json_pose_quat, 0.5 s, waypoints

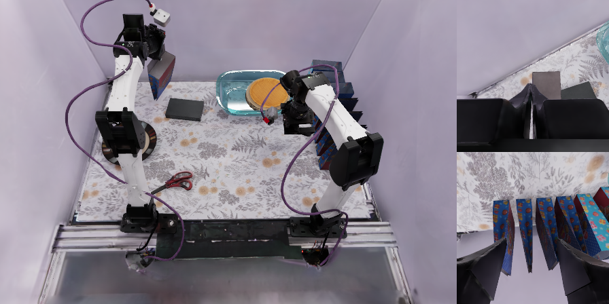R 323 -249 195, 14 -13 -98, 99 5 14, 69. L 582 291 302, 85 -23 -47, -37 -90 -23, 2. Camera -220 27 942, 49 0 -87, 2 -100 1
{"right": {"position": [0.323, -0.249, 0.195], "rotation": [0.096, 0.691, 0.717, 0.005], "gripper": 0.069}, "left": {"position": [0.582, 0.291, 0.302], "rotation": [0.001, -0.827, 0.223, -0.516], "gripper": 0.002}}

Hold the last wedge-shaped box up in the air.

{"right": {"position": [0.345, -0.235, 0.217], "rotation": [-0.017, 0.682, 0.718, 0.143]}, "left": {"position": [0.569, 0.213, 0.364], "rotation": [-0.100, -0.723, 0.319, -0.605], "gripper": 0.000}}
